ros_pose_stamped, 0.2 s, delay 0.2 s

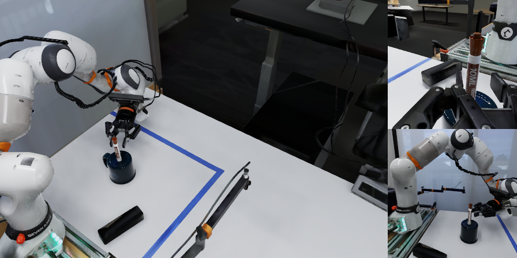R 376 10 155, -87 -48 -15, -48 87 1, 44. Camera -149 -704 1045, 59 41 -70, 57 -82 0
pose: {position: {x: 0.3763, y: 0.0095, z: 0.1550}, orientation: {x: 0.194, y: -0.732, z: 0.158, w: 0.633}}
gripper: {position: 0.0436}

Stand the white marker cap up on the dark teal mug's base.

pose: {position: {x: 0.4104, y: 0.0250, z: 0.1832}, orientation: {x: 0.196, y: -0.730, z: 0.162, w: 0.635}}
gripper: {position: 0.0497}
